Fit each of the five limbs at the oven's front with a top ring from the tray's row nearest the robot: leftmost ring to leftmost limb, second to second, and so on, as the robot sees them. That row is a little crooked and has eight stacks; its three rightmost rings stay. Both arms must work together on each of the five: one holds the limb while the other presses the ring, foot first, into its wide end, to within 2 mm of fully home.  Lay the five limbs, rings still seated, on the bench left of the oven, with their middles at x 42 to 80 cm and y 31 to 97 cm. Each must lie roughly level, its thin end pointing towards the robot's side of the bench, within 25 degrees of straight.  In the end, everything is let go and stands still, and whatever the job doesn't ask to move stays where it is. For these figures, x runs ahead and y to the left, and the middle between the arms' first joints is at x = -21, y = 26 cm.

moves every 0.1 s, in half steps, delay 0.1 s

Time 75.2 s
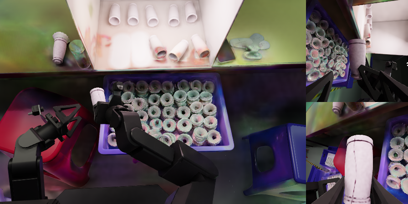C565 R458675325439562549577560519043e547674274 L444671321565526572522404515079e402699226

R487506477496500506490 L504496498
R485504477496498506490 L504496500
R485504475496498506490 L504498500e476498507
R489504481 Le474496509
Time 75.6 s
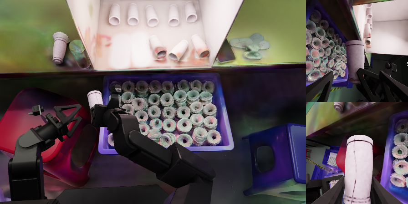C565 R457675323438562549576563517043e545675273 L445670321566525571520403515079e401699226

R493504486 L494502500
R496504490
R496504490 L498496502
R496504490 L498496502
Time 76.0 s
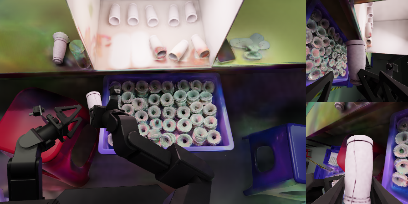C565 R456675323438561548576563517043e545676272 L444671321566526571522404516079e399698226

R496504490 L500496500
R498504490 L500496500
R498500494 L500496500
hold
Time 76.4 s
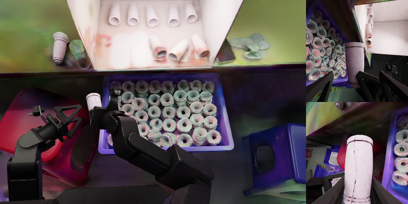C565 R456676321437562548575564517043e545676272 L444671321565526571522404516079e399698226

hold
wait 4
L508504506498500500500
L513508513
L529518529494502498500
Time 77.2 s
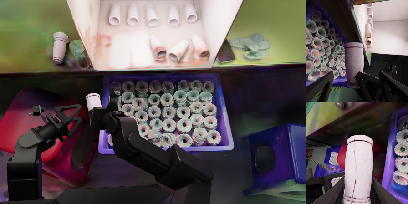C565 R456676321437561548575564517043e544677272 L445670321565526571522404515079e399698228

L542534542490502498500
L550536548490502498500
L550536544490502498500e518496539
L533530532492500498500e505496528
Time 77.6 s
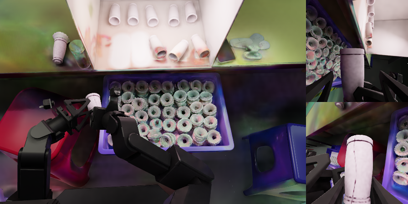C565 R456676321437561548575564517043e544677272 L452674330566527571521404518079e402698233

L523524517494502500500
L510520508
L506516504
L504512504496500500460
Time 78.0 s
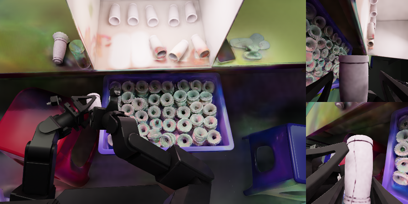C565 R456676321437561548575564517043e544677272 L455675331566528569521404519079e402697236

L504512502496500500460
L504512504496500500460
L504508502498500500460
L502508502498500500460
